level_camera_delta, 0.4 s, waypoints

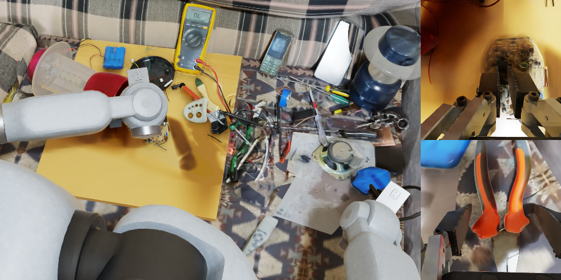R 373 1124 427, 32 88 36, 75 0 -66, 68. L -152 1097 669, -7 91 42, 99 0 17, 12. Camera 1121, 0 87 50, 100 0 0

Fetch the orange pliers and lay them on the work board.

R500500500500500500478 L515477506500552500488
